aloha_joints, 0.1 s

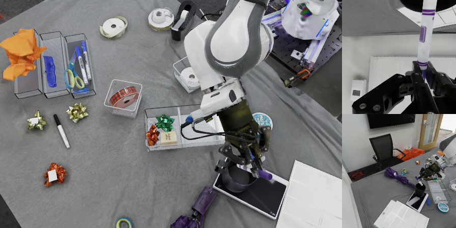R joints -24 26 35 -122 79 137 -139, 591 251 213, 21 85 -48, -97 23 -2, 15. Camera 863 257 863, -30 -34 -89, -75 66 0
[-0.423, 0.454, 0.607, -2.127, 1.383, 2.385, -2.427, 0.16]

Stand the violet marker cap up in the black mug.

[-0.408, 0.542, 0.599, -2.108, 1.398, 2.419, -2.500, 0.00]
